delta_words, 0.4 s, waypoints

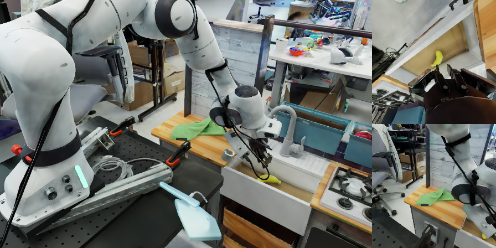R 294 712 855, 31 95 11, -31 -1 95, 28. Camera 722, 0 53 85, 100 0 0

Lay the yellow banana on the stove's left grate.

R left 22 down 15 near 7 tipnear 6 ccw 7 tipright 1 close 1
